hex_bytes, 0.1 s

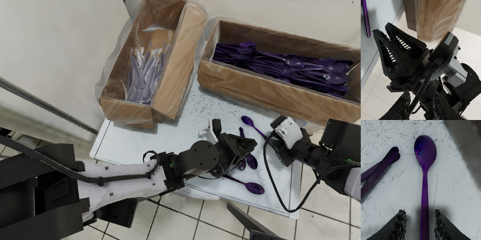R 233 564 134, -38 75 54, 76 -8 64, 27. L 136 462 91, 90 30 32, 17 -91 37, 23. Camera 613, -10 93 34, 99 11 0

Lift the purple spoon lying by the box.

7C18028528337D2820B72800800800800800800C2E
